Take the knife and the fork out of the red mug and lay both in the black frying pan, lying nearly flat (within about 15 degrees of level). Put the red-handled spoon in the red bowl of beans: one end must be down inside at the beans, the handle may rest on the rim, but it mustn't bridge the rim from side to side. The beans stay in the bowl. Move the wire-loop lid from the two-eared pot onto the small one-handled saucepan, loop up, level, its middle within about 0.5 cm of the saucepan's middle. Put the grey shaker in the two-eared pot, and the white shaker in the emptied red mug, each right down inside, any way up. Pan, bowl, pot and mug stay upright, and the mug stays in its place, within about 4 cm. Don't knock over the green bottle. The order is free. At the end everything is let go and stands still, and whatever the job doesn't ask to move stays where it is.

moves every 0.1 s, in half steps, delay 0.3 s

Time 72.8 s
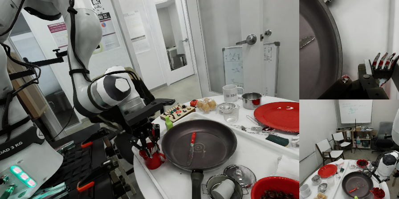C520 R478596359518594470414500450024e432436389

R509370499541516522490
R514356508548516522490e455352205
R524358509549520519490e424380254
R529364506548522518490e404408317
R538402509546528514490e434444376
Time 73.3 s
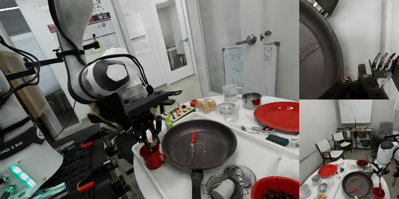C520 R480583355509598481411499455024e436420366

R548438513543532514490e472474414
R557486517538534509490e522508440
R566526523530534507490
R570554530525530506490
R571574536520528506490
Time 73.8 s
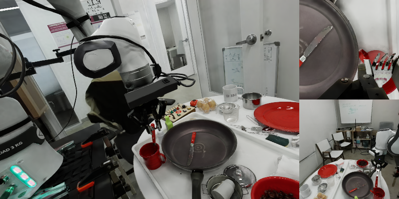C520 R485569357500600505405502470024e433409339

R577584538518528503490
R583586536517530501490
R570566530514524501490
R571564529514526501490
R576564529515528498490
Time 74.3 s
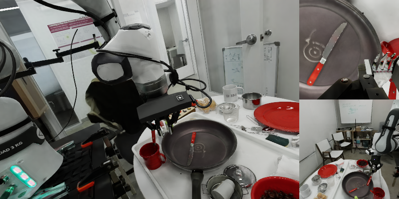C520 R494578360499598517401501489024e445416333

R582568532517532497490
R571554529515526498490
R571560529513528499490
R576564529513530499490
R583568534515534498490
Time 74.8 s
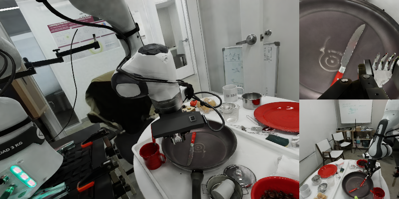C520 R503591363502597524400501504024e458430328

R570554530513526499490
R570560528512526497490
R568560524511524498490
R569558526510524497490
R564548525508520498490
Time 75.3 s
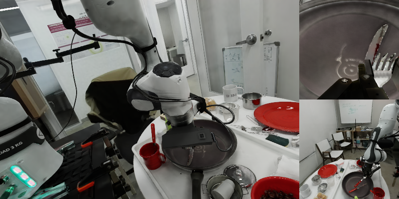C520 R510603366505596528402500519024e467444324

R558540523508518498490
R554532519505514497490
R551526518505512497490
R546520519502512496490
R543516516502510496490
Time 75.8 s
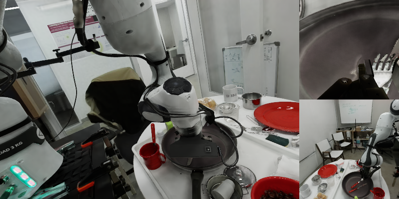C520 R516613368508595530404499528024e472455323

R540512516502510496490
R539510514501508497490
R538510512502508499490
R538508509501508497490
R535504507501508497490
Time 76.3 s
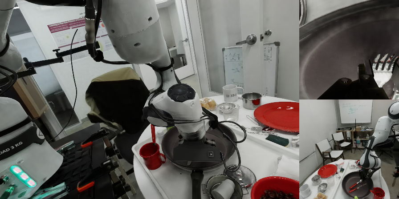C520 R519618369509595531405499532024e474461323

R532500506501506497490
R528498504
R528496504
R528496504
R526496505
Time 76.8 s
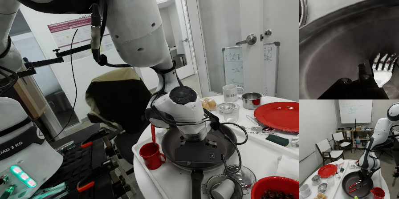C520 R520620370510595531406499533024e475463324

R524496504
R515496502
R507498500
hold
hold
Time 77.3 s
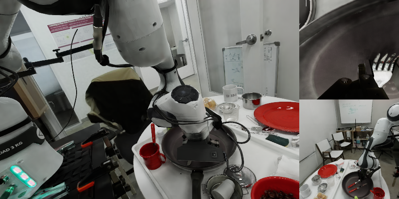C520 R524620370512594531406500535024e475464324

hold
hold
R497500502
R497500502
R497500502
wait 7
R500498500500500500520
R500498500500500500520
R500498500500500500520
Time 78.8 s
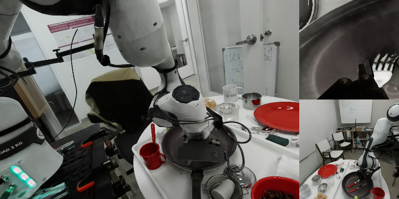C520 R524620371512594531406500535024e475464325

R500498500500500500514
R500498500500500500505
hold
hold
hold
